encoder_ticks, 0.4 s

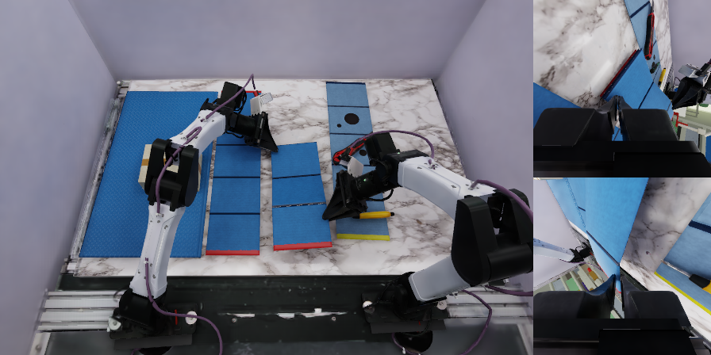R joints 9 89 51 -42 -45 15, 221 -139 92, -1 73 -69, -4 -69 -72, 8. L joints -20 149 124 -32 54 -9, 474 -13 39, 1 -86 -51, -50 -45 75, 0. Camera -94 40 851, 49 -3 -87, -6 -100 0
2152,3060,2632,1566,1532,2221,8,1815,3744,3459,1686,2661,1950,0

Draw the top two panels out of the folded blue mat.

2153,3100,2509,1757,1529,2231,0,1814,3746,3455,1678,2646,1957,0
